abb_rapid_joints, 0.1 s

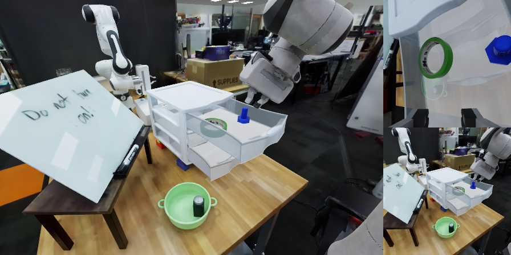R joints -16 -23 -1 -154 39 125 11, 384 -36 341, 16 49 -86, -7 -86 -51, 32. Camera 74 387 536, 74 -45 -50, -54 -84 -3
MoveAbsJ [-16.2,-23.4,-0.5,-154.3,38.7,124.8,10.8], vmax, fine, tool0;
g_MoveTo 31.5;

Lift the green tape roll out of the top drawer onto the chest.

MoveAbsJ [-15.9,-19.7,5.3,-151.4,31.4,129.6,17.0], vmax, fine, tool0;
g_MoveTo 33.5;
